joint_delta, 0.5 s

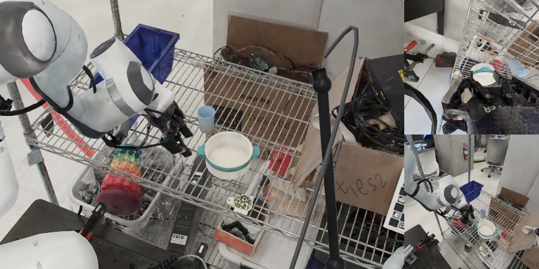R joints 46 39 -35 -120 -23 155 103, 600 47 95, 20 -46 -86, 90 43 -2, 62. Camera -176 -396 1079, 61 32 -73, 45 -89 -1

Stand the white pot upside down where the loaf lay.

R512521489514485515510499
